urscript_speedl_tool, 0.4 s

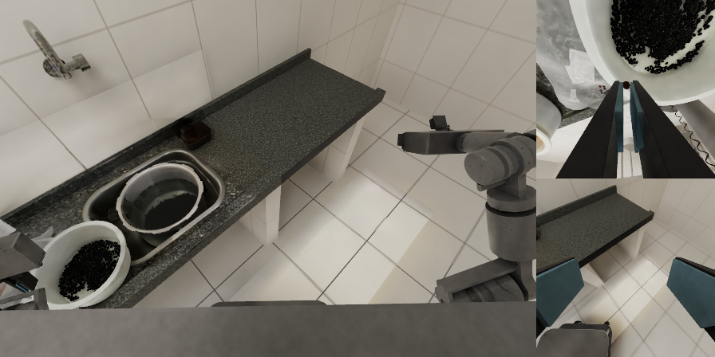R 380 463 463, -2 67 74, 100 -1 4, 82. L -602 665 165, 10 97 -22, 95 -3 32, 6. Base. Camera 816, 0 81 59, 100 1 0

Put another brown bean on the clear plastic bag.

speedl(in_tool([0.000, 0.000, 0.000, 0.00, 0.00, 0.00]), a=5) # right
rq_move(0) # right
speedl(in_tool([-0.082, -0.072, -0.086, -0.06, 0.25, -0.40]), a=5) # left
rq_move(245) # left
set_base([0.000, 0.000, 0.000])
